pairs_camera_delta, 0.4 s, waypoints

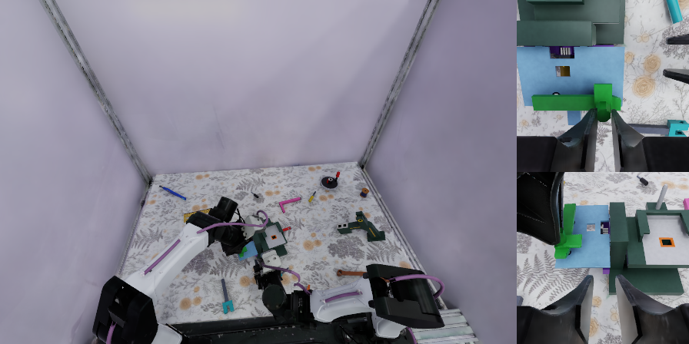R 5 299 758, -35 -57 74, 93 -28 23, 24. L -66 267 786, 50 46 73, 35 67 -66, 14. Camera 879, -2 -70 -72

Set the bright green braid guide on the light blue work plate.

R: position x=+0 y=+0 z=+0 rotation rx=+0.0 ry=-0.1 rz=+0.1 grip=-1 | L: position x=+1 y=+2 z=+2 rotation rx=-0.2 ry=+0.0 rz=+0.2 grip=-14
